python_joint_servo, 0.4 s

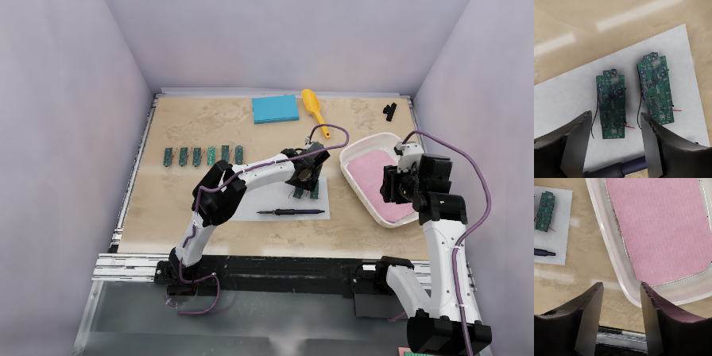R joints -6 49 54 -52 -12 -11, 229 -296 212, 68 13 -72, 19 -98 0, 39. L joints -52 124 95 -37 -14 -30, 319 -58 47, 42 -16 -89, -32 -95 2, 50. Camera -163 24 977, 47 4 -88, 5 -100 -2
right.servo_j([-0.097, 0.855, 0.950, -0.905, -0.204, -0.196])
right.gripper.move(0.039)
left.servo_j([-0.901, 2.161, 1.666, -0.653, -0.236, -0.527])
left.gripper.move(0.050)

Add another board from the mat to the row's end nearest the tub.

right.gripper.move(0.040)
left.servo_j([-0.898, 2.192, 1.681, -0.672, -0.239, -0.533])
left.gripper.move(0.051)
